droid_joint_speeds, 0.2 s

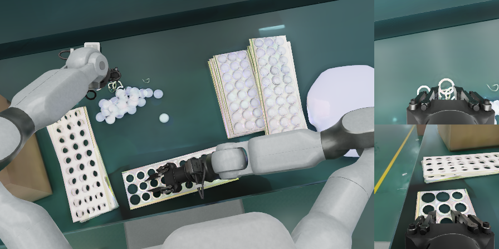R joints 9 42 -87 117 50 -9 -7, 264 94 11, -2 79 -61, 100 3 1, 31. L joints 135 68 -71 -74 -148 33 -26, 632 154 56, 32 -5 -95, -16 -99 0, 31. Camera 116 -1 1208, 26 -5 -96, -19 -98 0

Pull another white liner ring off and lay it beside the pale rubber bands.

[0.00, 0.00, 0.00, 0.00, 0.00, 0.00, 0.00, 0.65, 0.18, 0.14, 0.01, 0.38, 0.05, 0.09, 0.18, 0.78]
